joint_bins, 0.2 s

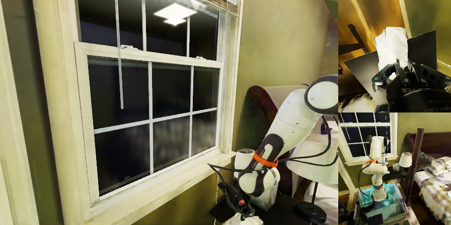R joints -24 36 5 -127 -11 163 101, 502 -165 32, 0 -1 -100, 93 -36 0, 28. Camera 218 551 684, 74 -65 -20, -66 -75 1

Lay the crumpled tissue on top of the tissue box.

128 128 128 128 128 128 128 0
